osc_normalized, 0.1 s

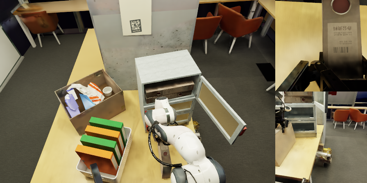R 584 160 209, -42 -6 -91, -13 99 -1, 56. Camera 5 207 1389, 66 10 -74, 7 -99 -7

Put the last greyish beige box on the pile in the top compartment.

[-0.012, -0.006, 0.105, -0.021, -0.021, 0.023, 0.63]
